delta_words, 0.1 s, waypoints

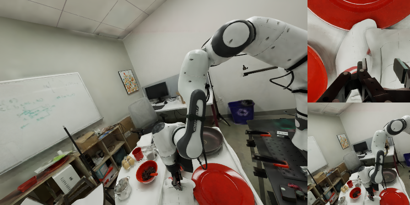R -53 544 401, 1 100 0, -29 0 -96, 48. Camera 625, -8 21 97, 94 35 0

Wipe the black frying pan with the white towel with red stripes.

R left 3 down 19 tipaway 0 open 1
